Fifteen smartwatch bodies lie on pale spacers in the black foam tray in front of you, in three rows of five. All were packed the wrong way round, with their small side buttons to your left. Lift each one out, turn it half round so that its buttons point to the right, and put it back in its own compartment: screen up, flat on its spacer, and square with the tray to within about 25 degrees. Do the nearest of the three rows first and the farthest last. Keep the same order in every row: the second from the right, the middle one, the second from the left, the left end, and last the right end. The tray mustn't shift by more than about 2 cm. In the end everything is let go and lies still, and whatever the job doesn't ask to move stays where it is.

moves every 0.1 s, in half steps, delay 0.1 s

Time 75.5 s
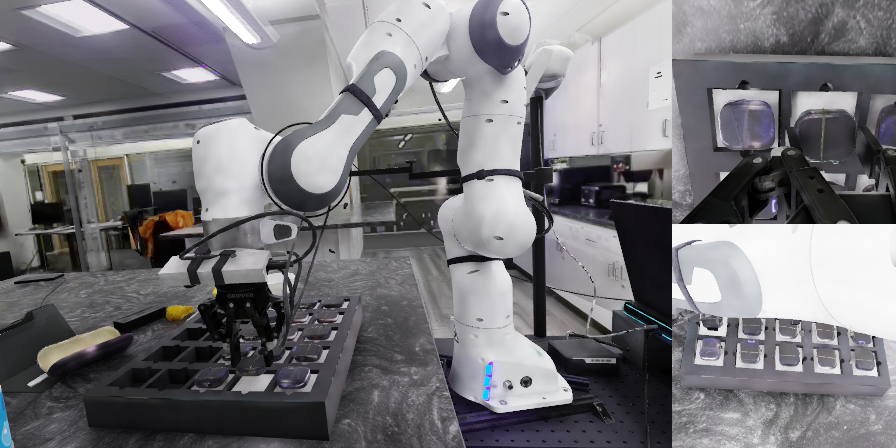C506 R464566380501600500401501517044e561445419

R496532499
R496526499
R496522501
R496516501
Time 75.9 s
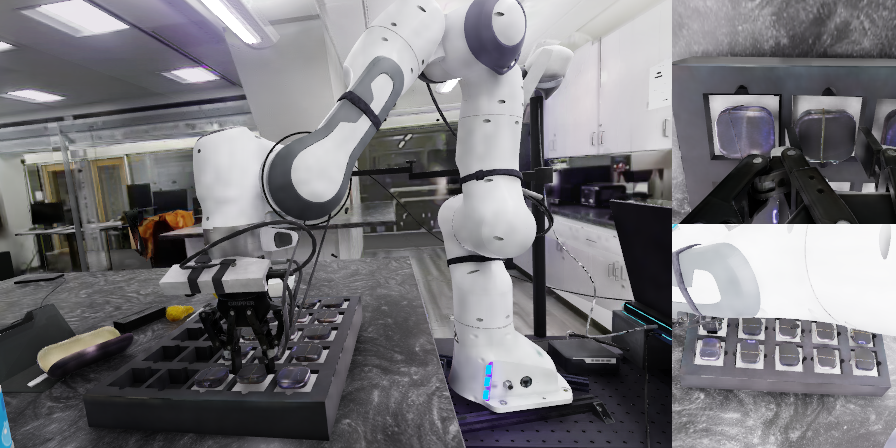C506 R464569380502600500402502518044e560445419

R496514501
R496512501
R496512501
R498512502
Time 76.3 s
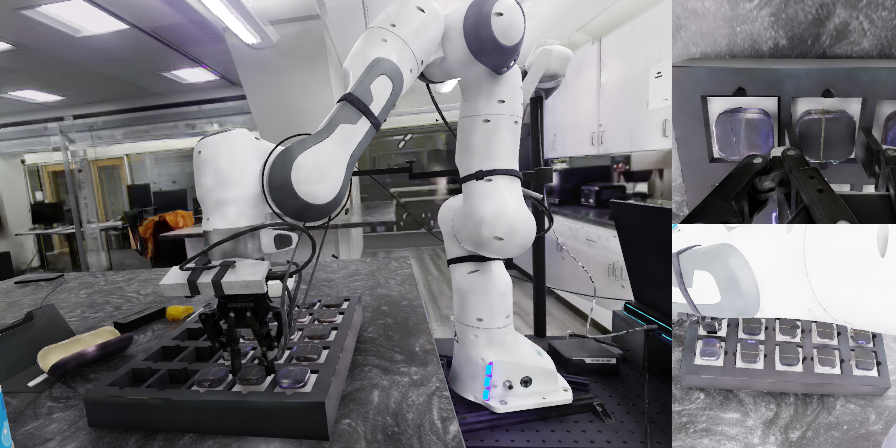C506 R463569380501600500402501518044e559445419

R498510502
R498506502
hold
hold
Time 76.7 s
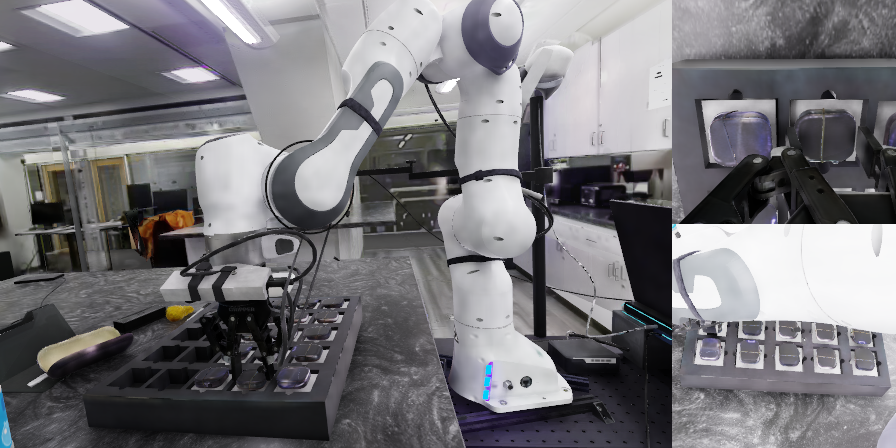C506 R463571380500600500402500519044e558445419

hold
R500496500500500500514
R500494500500500500512
R500478500500500500512
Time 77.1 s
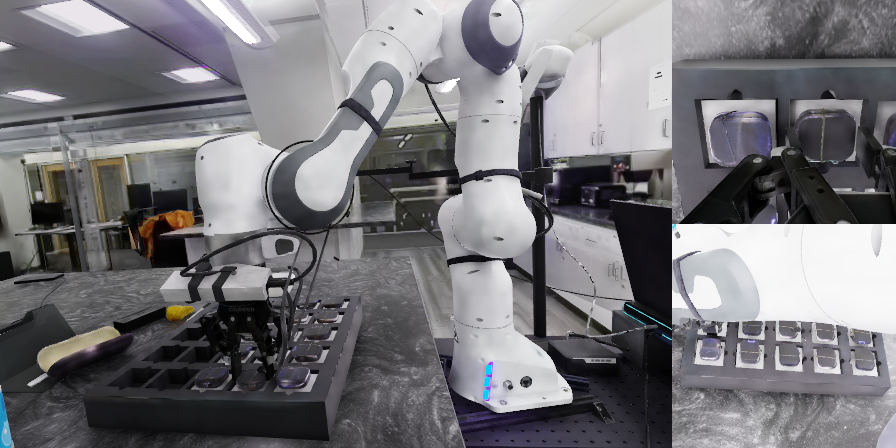C506 R463571380500600500402500519048e559445419

R500460500
R504448527
R514438555
R516448555
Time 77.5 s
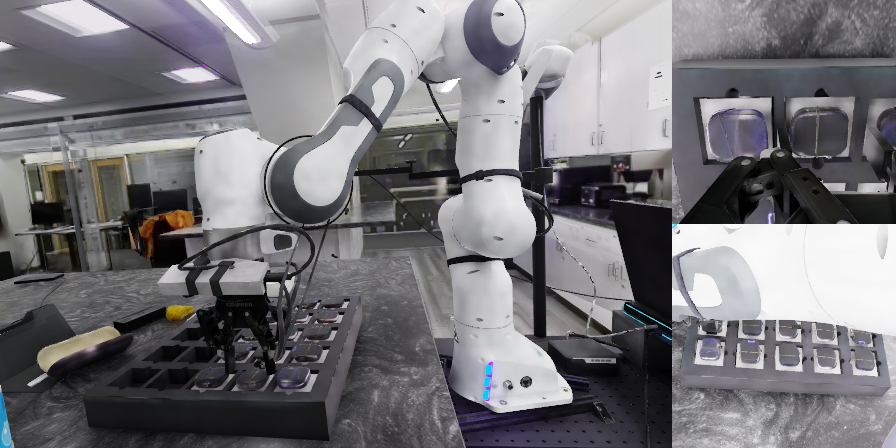C506 R462568381499600500402499520056e560445419

R524458570
R532470580498494498500
R537478589497494495500
R540482595497494495500
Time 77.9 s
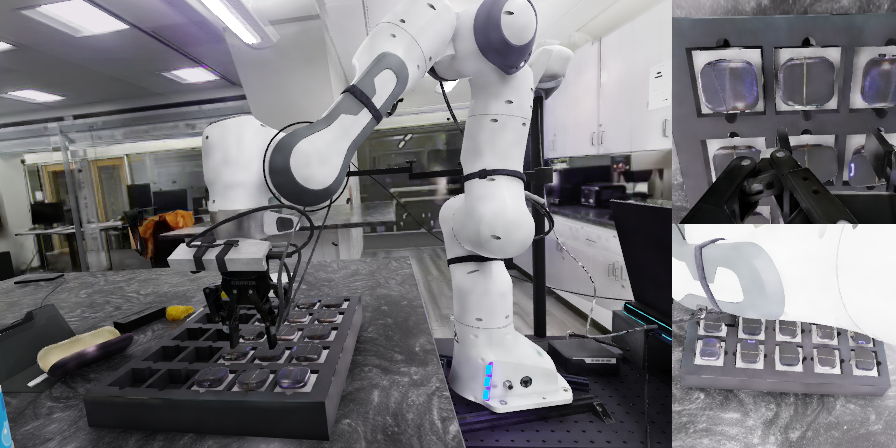C506 R462564391499600502402498521056e566445420

R540484597494494497500
R541486593494492497500
R543486591494492497500
R541488591496492497500
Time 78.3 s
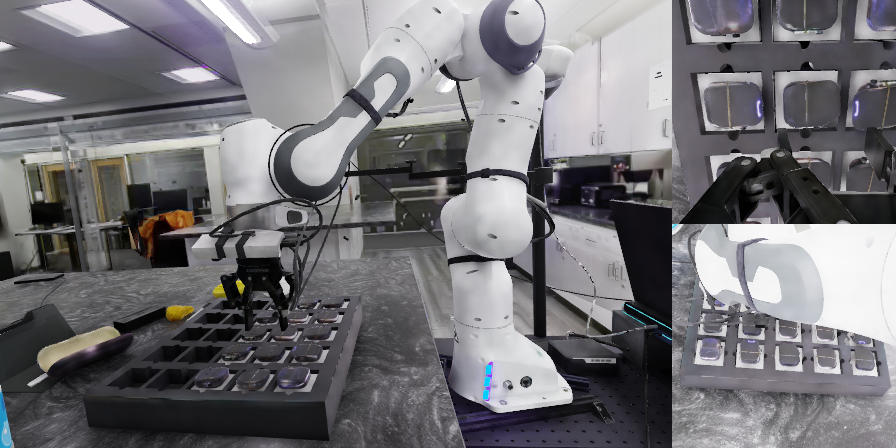C506 R465563406499600502402499520056e572445422

R541488589496494497500
R539488591496492497500
R538488595496492497500
R539490593498492498500
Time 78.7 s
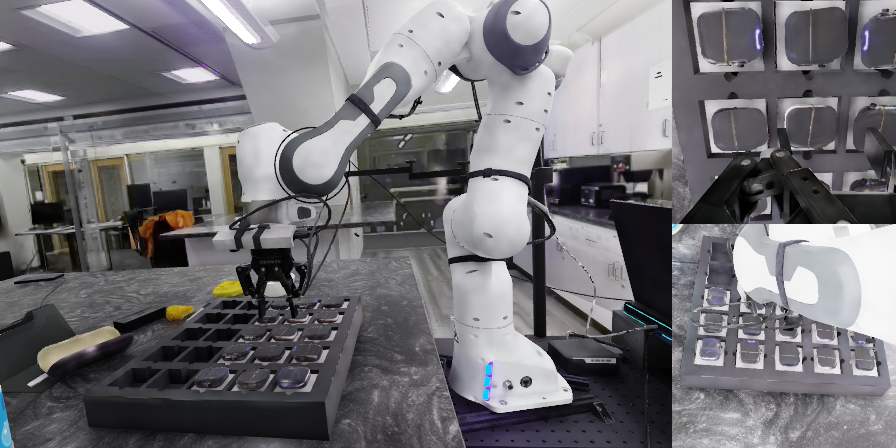C506 R468563420500600501402499520056e576445423

R538490595498492498500
R539490593498492498500
R537490589496492499500
R537494591496492499500
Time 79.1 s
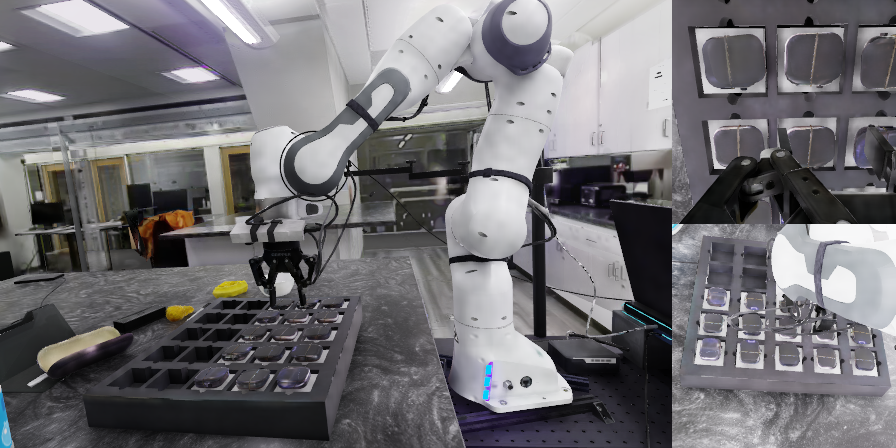C506 R471563435500600502402499520056e579445424

R537498591496492499500
R535500586496492499500
R528500559496492499500
R521506548496492499500
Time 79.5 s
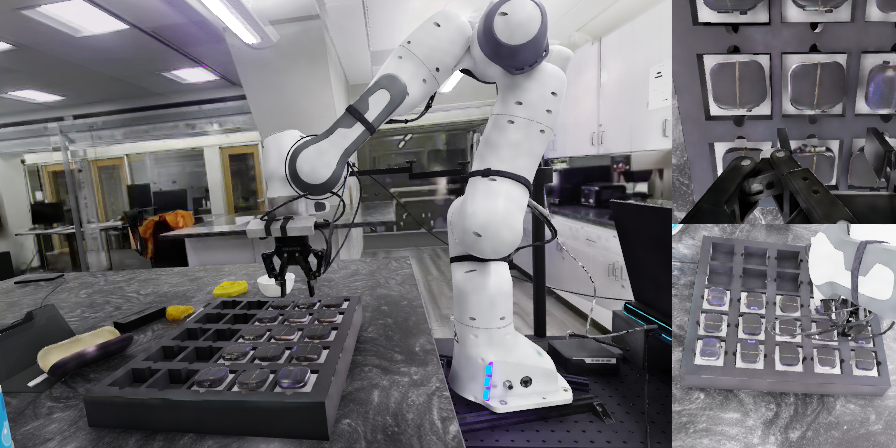C506 R475563449500600501402500519056e580445425

R519512537498492500500
R515518537498492500500
R513518532498492500500
R509522524496492499500
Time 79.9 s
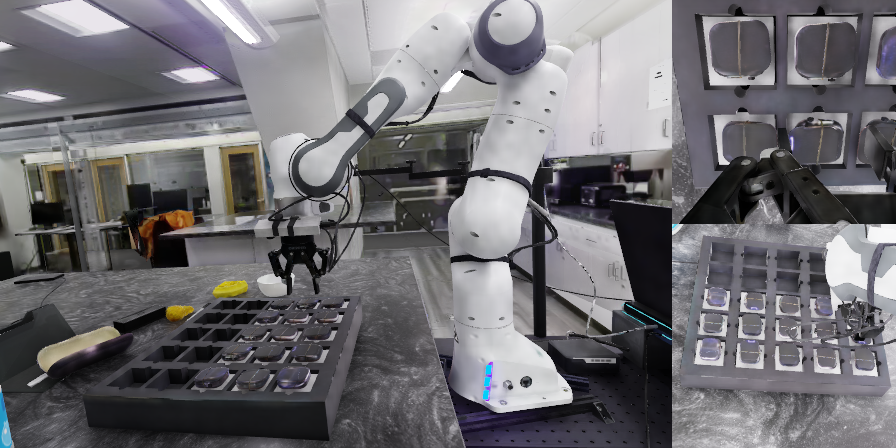C506 R477564455500600502402500519056e580445426

R506524517496494499500
R504524511496494499500
R505524509496494499500
R505518507498492500500
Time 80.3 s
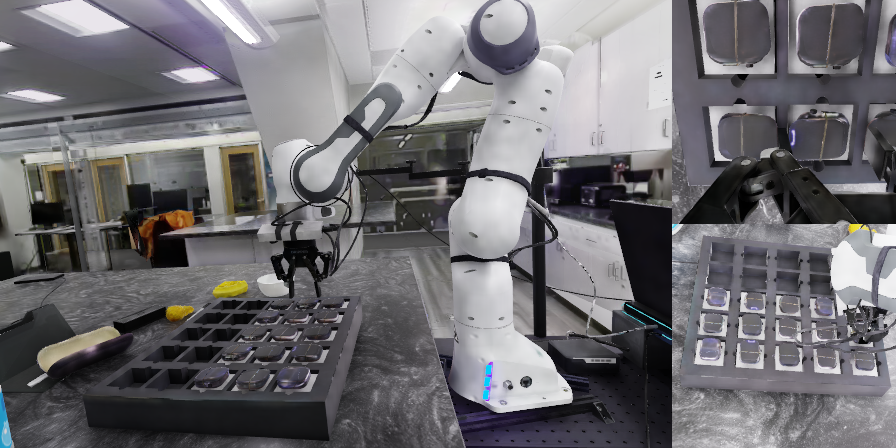C506 R477567457500600501402500519056e578445426

R505516507498492502500
R505516509498494502500
R507516509496494501500
R507512507496494499500
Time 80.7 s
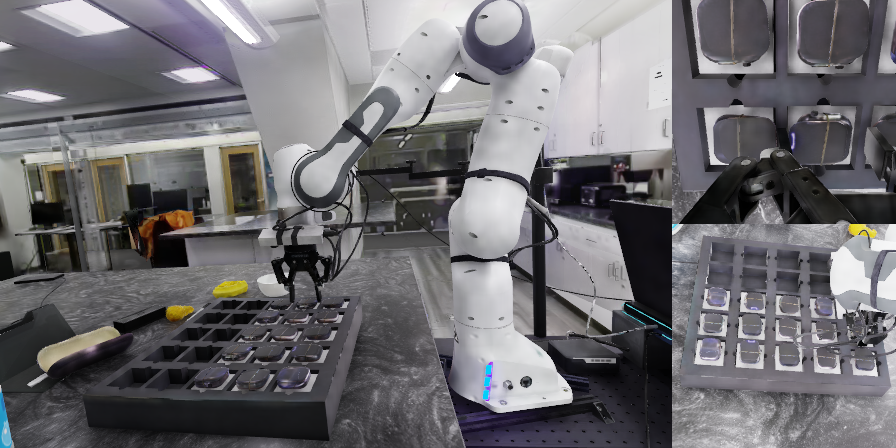C506 R477570458500600501402500518056e577445427

R505508505496494499500
R504504503498494500500
R504502503498494500500
R504502503498494500500
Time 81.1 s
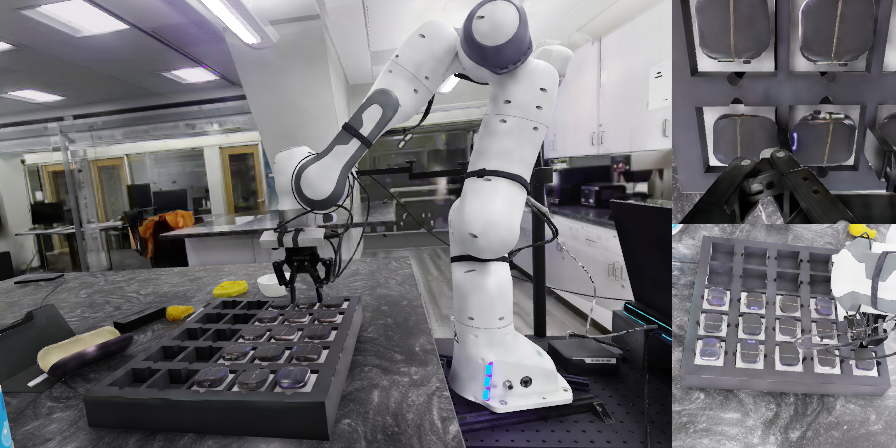C506 R478571458500600501402500518056e576445427

R504502503498494500500
R504502503
hold
hold
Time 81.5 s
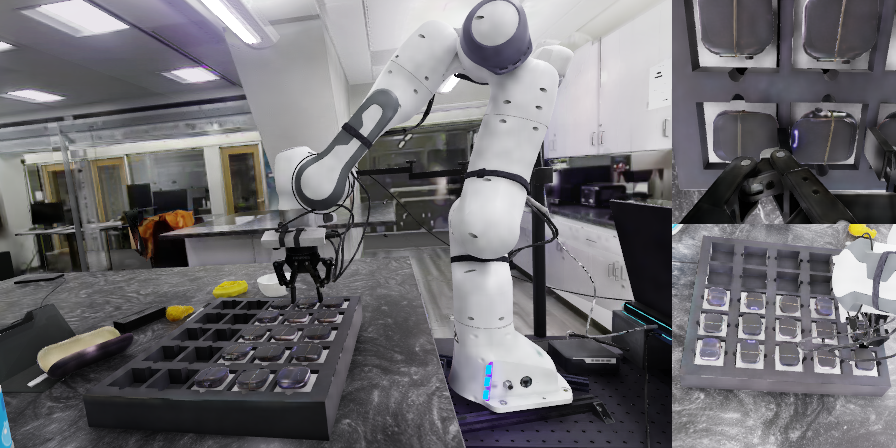C506 R478571459500600501401500516056e576445427

hold
R499500496
R499500496
R499500496
R499500496498500500476
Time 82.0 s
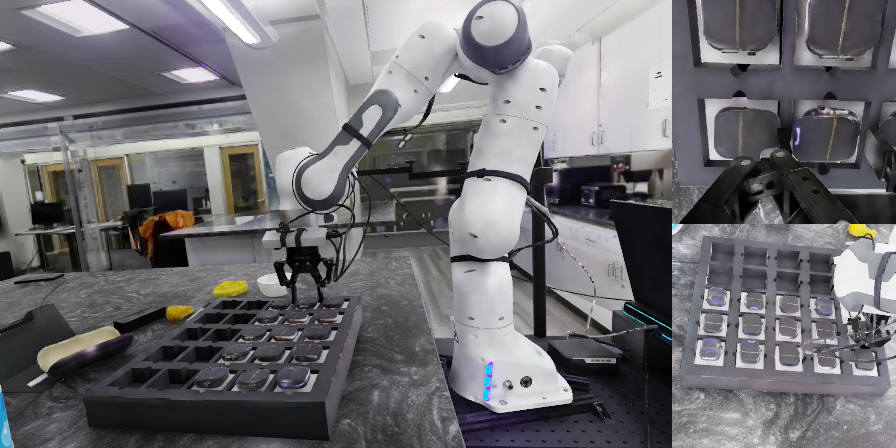C506 R478571459500600501401500516056e576445427

R499500496498500500476
R499500496498500500479
R499498496498500500488
R499484496498500500488
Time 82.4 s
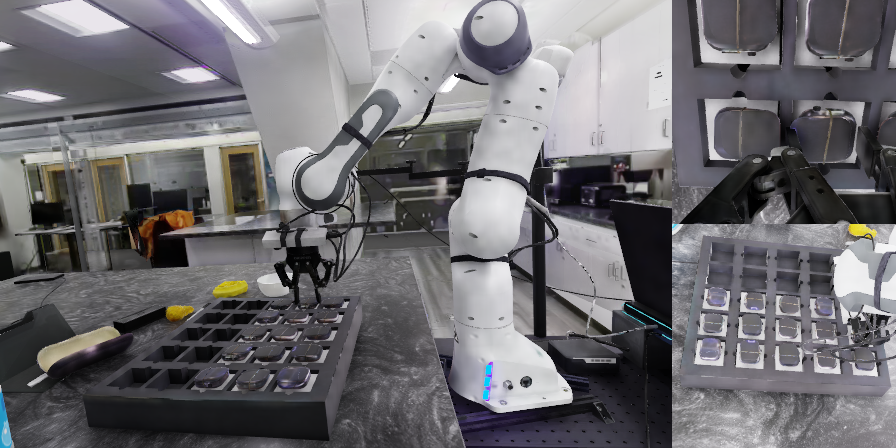C506 R478571459500600501401500516044e576445427

R499470496498500500488
R498450500500484500490
R499434504500466500490
R501440504500424500490
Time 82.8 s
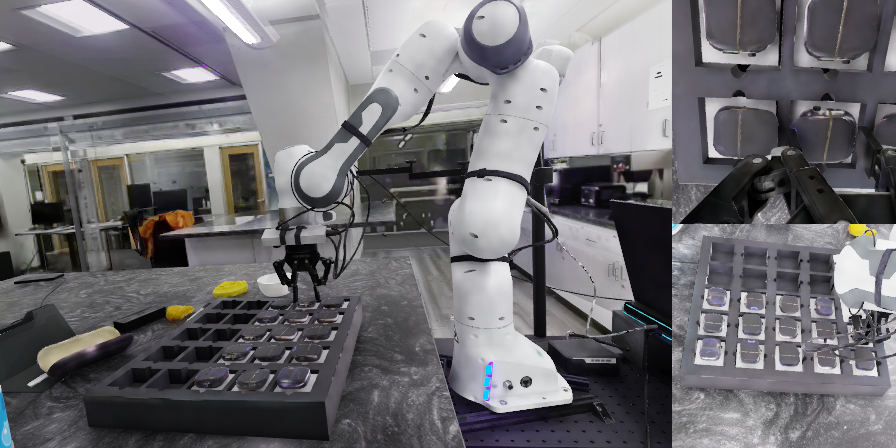C506 R478569459500600500401500511044e577445428

R503456505500390500490
R507472505500364500490
R509482505502354498490
R509486505504348499490
